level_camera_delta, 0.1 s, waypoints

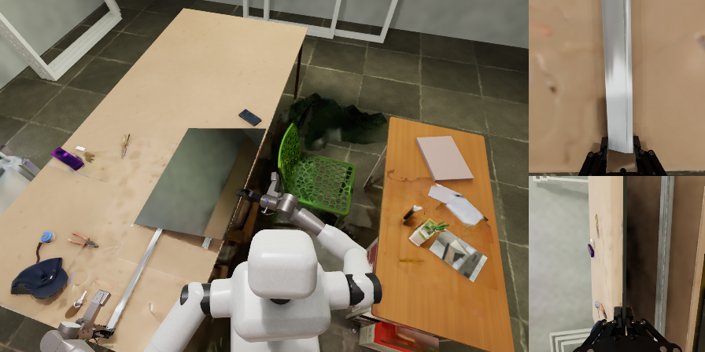R -127 1143 643, -85 33 42, 32 94 -10, 5. L -627 1264 95, 5 99 16, 96 -1 -26, 31. Camera 1288, -1 84 54, 100 1 0

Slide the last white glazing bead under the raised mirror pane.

R500500500500500500495 L504499512502500500469
